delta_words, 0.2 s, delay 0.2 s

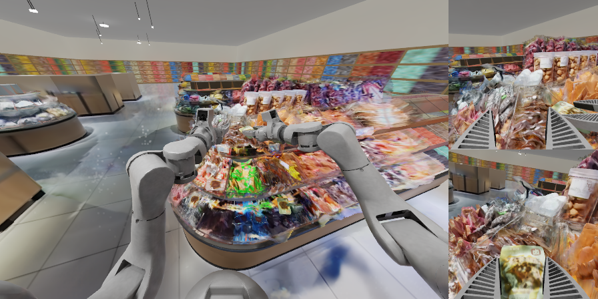R 143 291 646, -38 34 86, 88 -15 44, 65. L -23 220 550, 22 13 97, 98 1 -22, 78. Base. Camera 1551, 0 55 84, 100 -1 0

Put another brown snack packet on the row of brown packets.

R left 5 up 18 away 15 tipaway 1 ccw 1 close 1 L left 11 up 7 near 12 tipaway 1 tipright 1 open 2 B500500500
